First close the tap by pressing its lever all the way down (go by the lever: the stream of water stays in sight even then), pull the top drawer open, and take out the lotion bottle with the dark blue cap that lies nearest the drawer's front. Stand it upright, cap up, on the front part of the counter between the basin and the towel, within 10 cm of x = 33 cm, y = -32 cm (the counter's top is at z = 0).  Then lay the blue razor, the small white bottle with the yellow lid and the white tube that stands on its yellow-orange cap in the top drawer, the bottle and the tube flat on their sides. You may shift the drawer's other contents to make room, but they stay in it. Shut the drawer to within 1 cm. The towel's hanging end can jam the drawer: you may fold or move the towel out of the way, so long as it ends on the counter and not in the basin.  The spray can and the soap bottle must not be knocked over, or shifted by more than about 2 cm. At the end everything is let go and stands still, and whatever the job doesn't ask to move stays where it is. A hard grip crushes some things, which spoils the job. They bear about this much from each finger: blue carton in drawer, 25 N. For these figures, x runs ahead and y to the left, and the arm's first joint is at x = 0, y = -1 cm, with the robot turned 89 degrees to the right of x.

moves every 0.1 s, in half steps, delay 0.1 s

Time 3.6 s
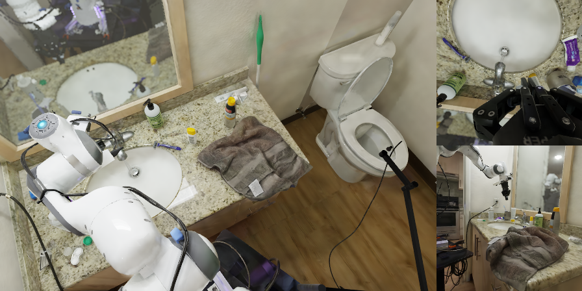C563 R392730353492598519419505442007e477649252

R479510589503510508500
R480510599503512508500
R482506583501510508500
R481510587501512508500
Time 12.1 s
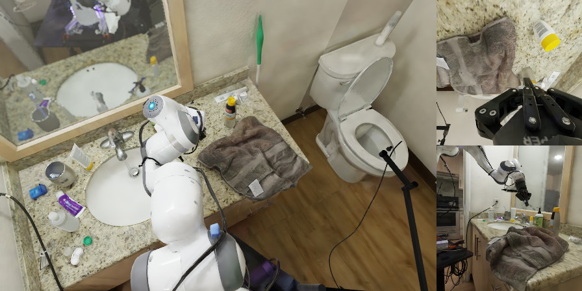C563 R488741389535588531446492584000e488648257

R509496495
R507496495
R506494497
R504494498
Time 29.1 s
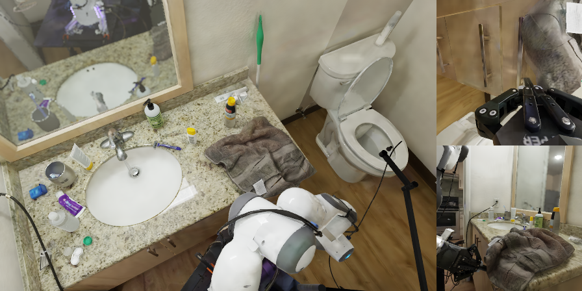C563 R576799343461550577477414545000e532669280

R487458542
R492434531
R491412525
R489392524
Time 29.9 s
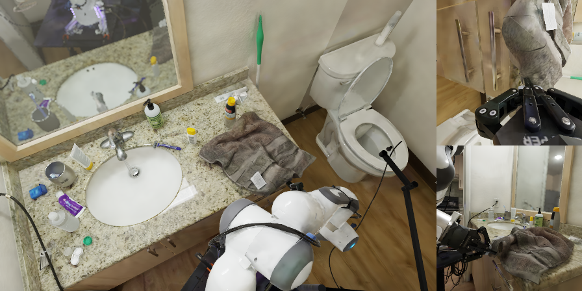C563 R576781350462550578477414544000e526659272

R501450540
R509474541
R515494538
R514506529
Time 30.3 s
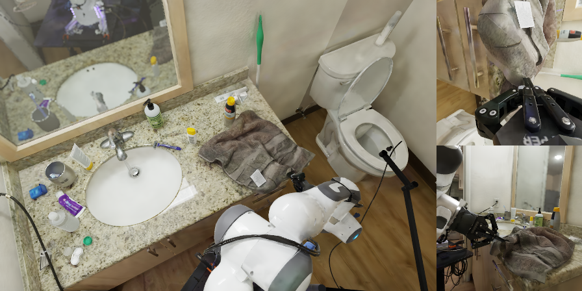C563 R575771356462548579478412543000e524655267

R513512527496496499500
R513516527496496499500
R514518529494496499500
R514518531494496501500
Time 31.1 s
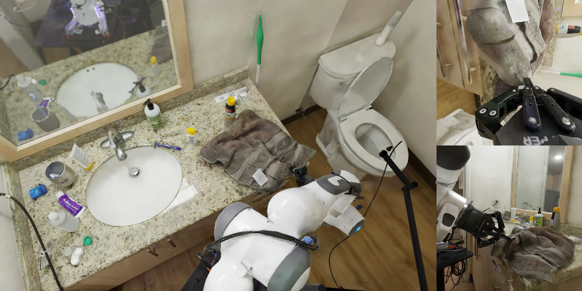C563 R577770361461549578478413544000e524657269

R506518519
R506516515
R506516513
R506516513
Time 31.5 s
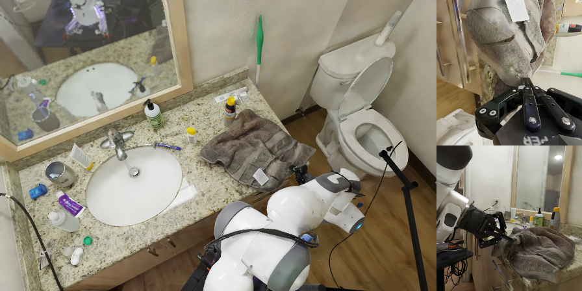C563 R578770362461549578478413544000e524657270

R506516513
R503516512
R501512508
R500508504
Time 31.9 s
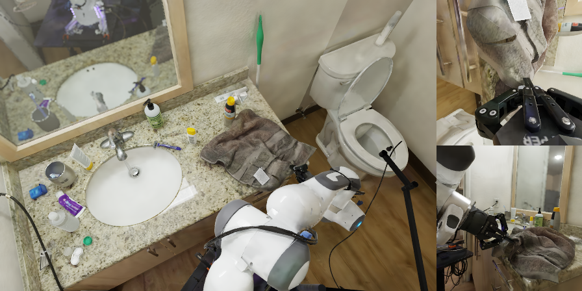C563 R578771364461550577477414545000e524659272

hold
hold
R498498496
R498498496
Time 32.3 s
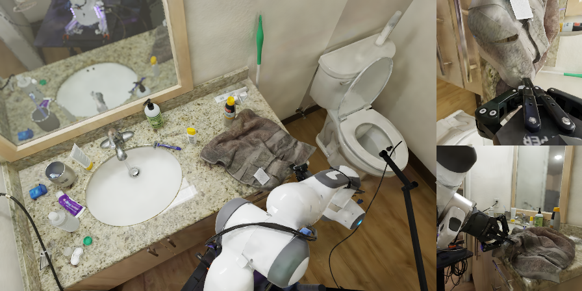C563 R579772364460550577477414545000e525660273

R498498496
R498498496
R498498496
R498498496
R498498496
R498498496
R498498496
R498498496
R498498496
R498498496
R498498498
R498498498
R498498498
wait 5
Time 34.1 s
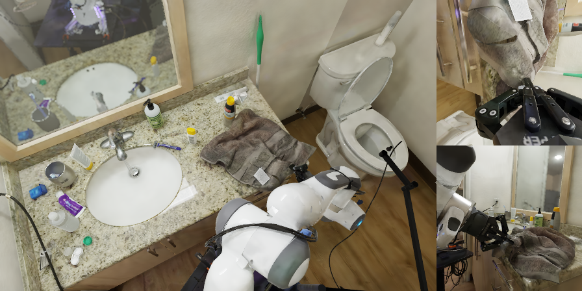C563 R578772364460550577478413545000e525660273

hold
hold
R497502504
R493504507
R491506509
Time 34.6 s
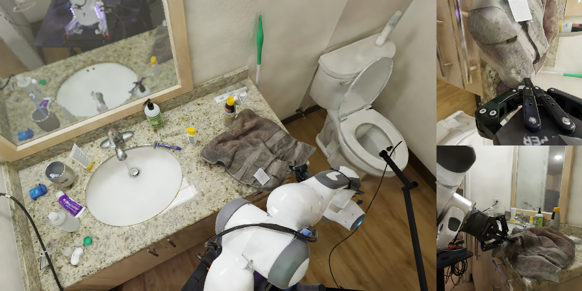C563 R578772364460550577478413545000e525660273

R489508511
R488510514
R488512514
R492510513
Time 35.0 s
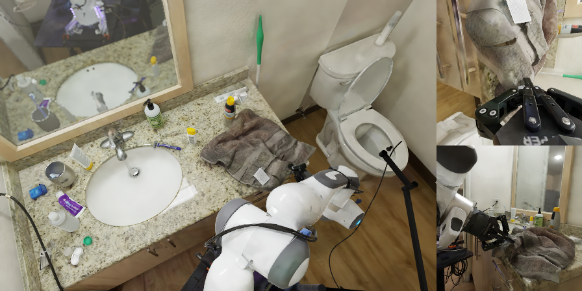C563 R576772365459550576478413545000e524659273

R497510510
R499508510
R499508510
R499508510
R499508510
R499508508
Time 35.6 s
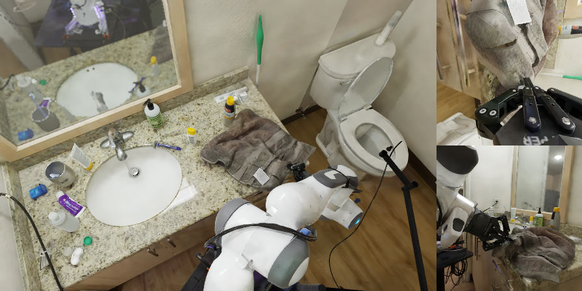C563 R576772365459550576478413545000e524660273

R499508508
R499506504
R498506502
R500506500
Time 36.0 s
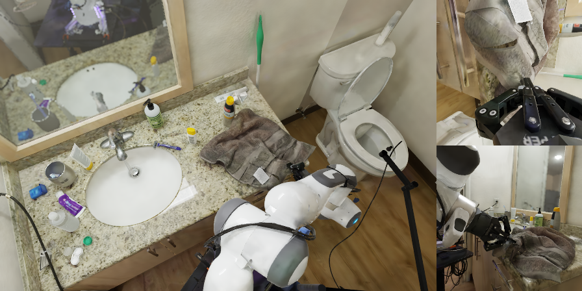C563 R576773366460550577477413545000e524660273

R500506500
R500506500
R500504500
R500504500
hold
R509512473
R517518443
R518520437
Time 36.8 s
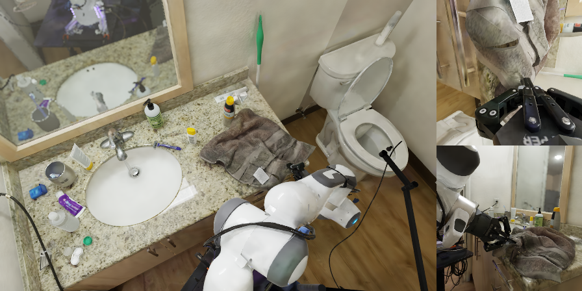C563 R577774365461550577477414545000e524660273

R522526417
R524532404
R521530411
R516550415498498502531
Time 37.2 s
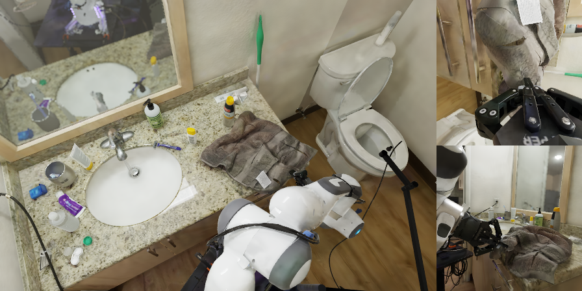C563 R580777356461550578477413544000e526660273

R509562428498498502531
R506548449500498502527
R500554470502498502518
R497556488502498502509
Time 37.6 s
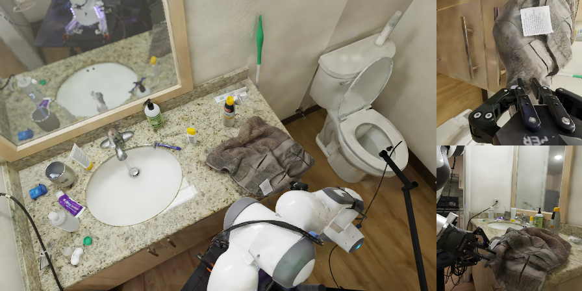C563 R580785347461551577477414546026e529662274

R499560492
R497558492
R493568493
R488566500
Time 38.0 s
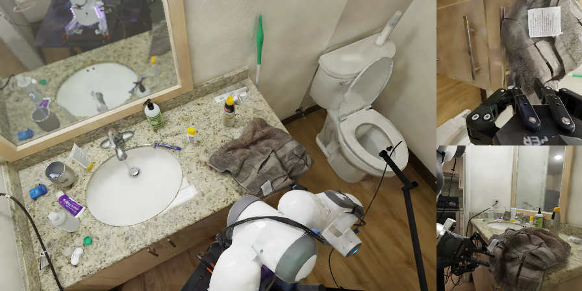C563 R580791345461549578478413544031e531665277

R489556507
R491544509
R487538512
R490532517
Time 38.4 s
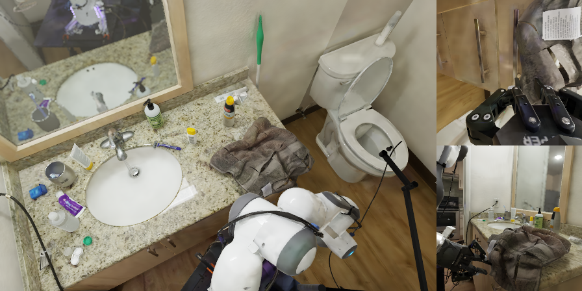C563 R579797344461551577477414546031e532669279

R496520519
R500516518
R498514516
R498510518
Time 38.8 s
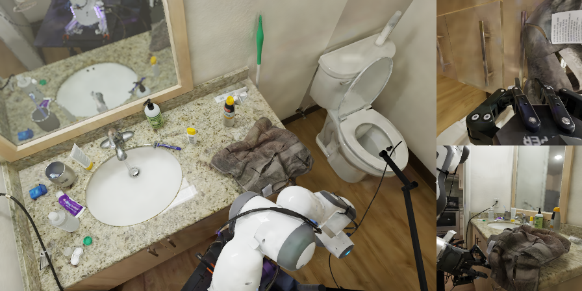C563 R578802344461551576477414546031e533671281

R498504518
R500500518
R500496516
R502494516
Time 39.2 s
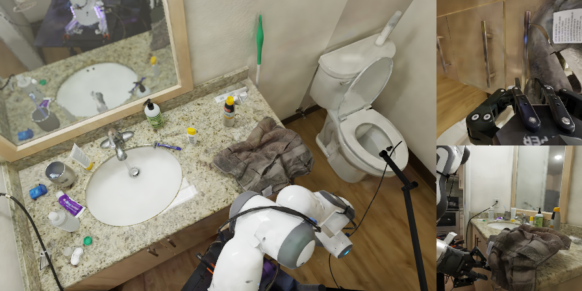C563 R577803345461552576477414546031e533672282

R502492516
R502492516
R502490516
R504488516
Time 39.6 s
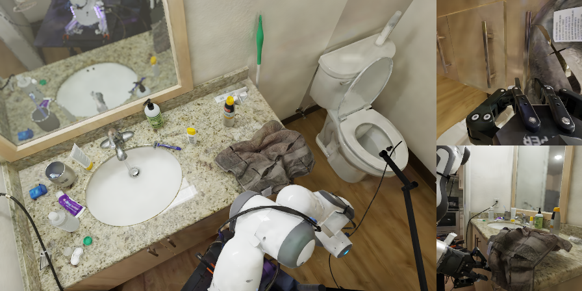C563 R577804345461552576477414546031e533673282

R504486516
R504486514
R504486514
R504486514
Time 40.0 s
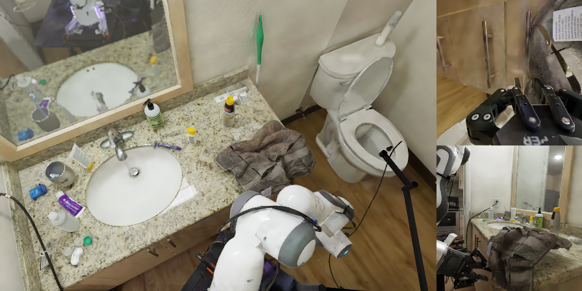C563 R577804345460552576477414546031e533673282

R508480503
R513474494
R513474494
R516470486
R520466479
R521464475
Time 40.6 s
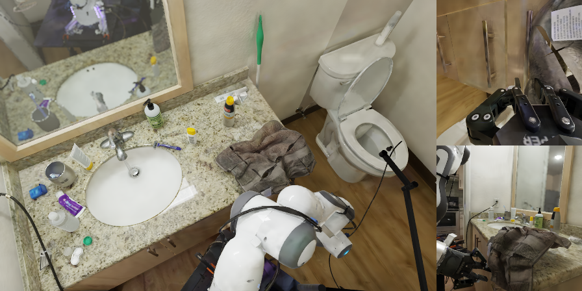C563 R577804345461552576477414546031e534673282

R519464477
R519462475
R519462473
R520462469
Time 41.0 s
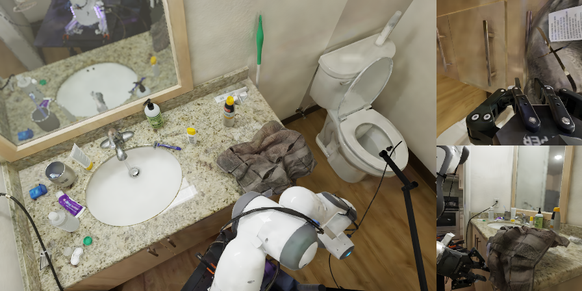C563 R579803343460551576477414546031e535673281

R520462467
R518464469
R515468472
R509470477
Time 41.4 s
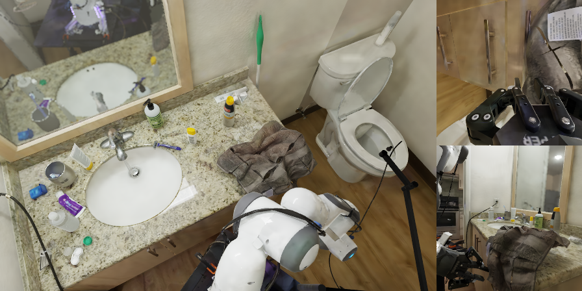C563 R581802342460551576476414545031e535672281

R505472479
R505472479
R505472479
R506474481
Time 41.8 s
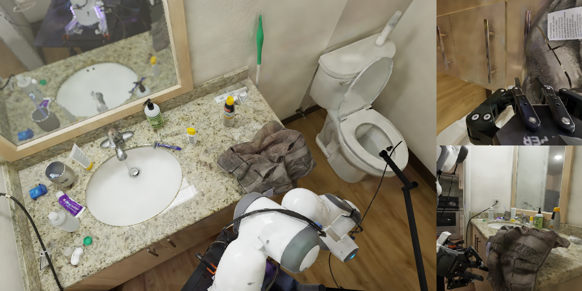C563 R581801341460551576476414545031e535672280

R502480486
R497488494
R496496500
R496502502
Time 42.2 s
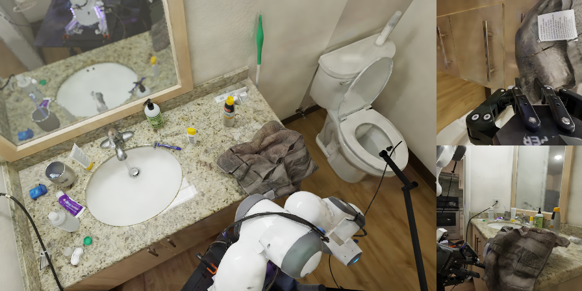C563 R582798339460550577477413544031e536669278

R498506502
R498506502
R499506504
R499506504
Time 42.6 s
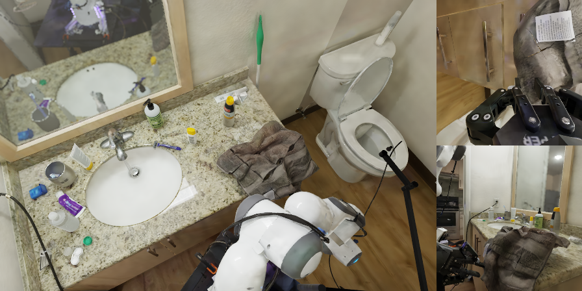C563 R581798339460550577477413544031e535669278

R498506502
R500506502
R500506502
R502506502
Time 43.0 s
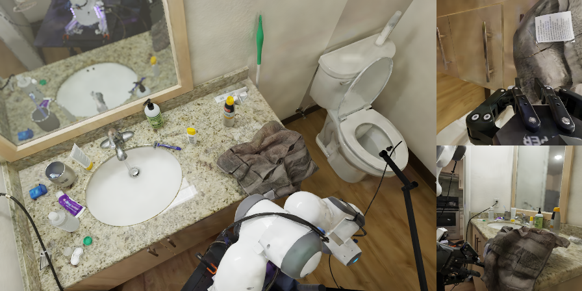C563 R581798339460550577477413544031e535669278

R502506502
R502504502
R502504502
R504502501
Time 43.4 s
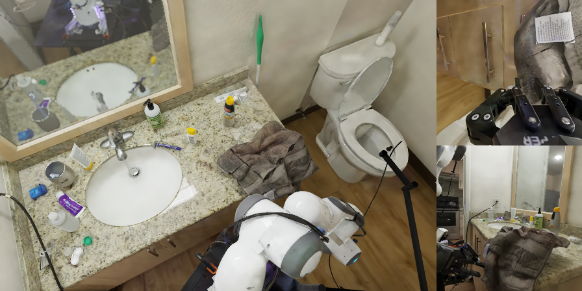C563 R581798339460550577477413544031e535669278

R504502501
R504502501
R504502501
R504500501
R504500501
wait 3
R502482504
R501464506
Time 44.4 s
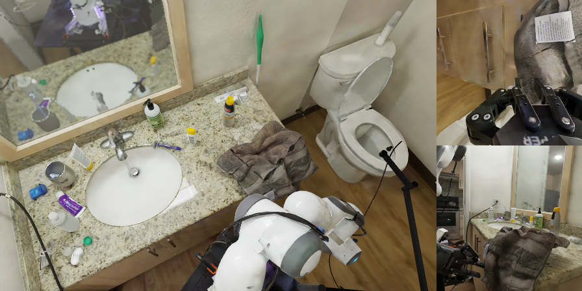C563 R581798339460550577477413545031e535669278

R501448508
R499434508
R495424509
R491422509
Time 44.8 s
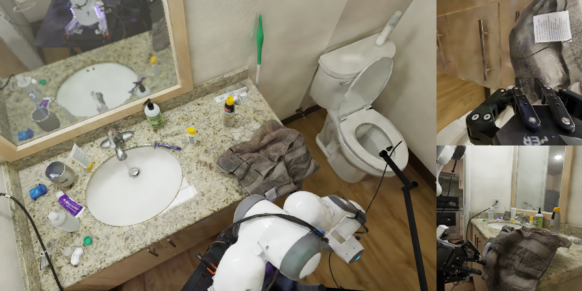C563 R583793341460550577477414545031e534667276

R487424510
R483428506
R482448498
R481466492
